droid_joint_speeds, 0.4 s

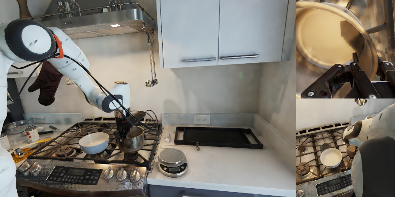R joints 3 13 4 -128 16 145 -106, 551 94 130, 4 16 -99, -98 -17 -7, 29. Camera -12 -566 587, 75 61 -25, 61 -79 -8

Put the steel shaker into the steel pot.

[-0.01, 0.00, 0.02, 0.00, -0.01, 0.01, 0.02, 0.46]
